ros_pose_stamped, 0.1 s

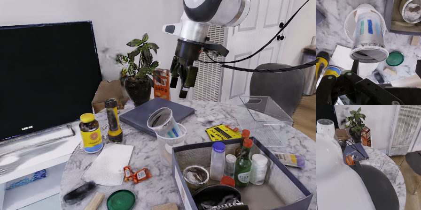R 680 115 301, 12 22 -97, -87 49 0, 87. Camera 258 600 572, 65 -62 -44, -70 -72 -3
pose: {position: {x: 0.6799, y: 0.1146, z: 0.3010}, orientation: {x: -0.501, y: 0.856, z: 0.063, w: 0.107}}
gripper: {position: 0.0873}

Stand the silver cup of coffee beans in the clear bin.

pose: {position: {x: 0.6986, y: 0.1190, z: 0.3027}, orientation: {x: -0.520, y: 0.844, z: 0.072, w: 0.114}}
